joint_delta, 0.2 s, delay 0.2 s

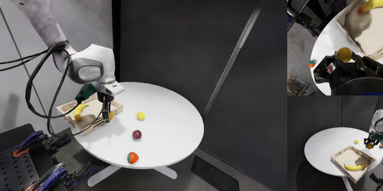R joints -10 12 3 -147 -1 159 37, 449 -56 98, 1 0 -100, 67 74 0, 54. Camera 195 -426 476, 74 48 -47, 59 -80 11

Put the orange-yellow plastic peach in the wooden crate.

R605512544528473480669460
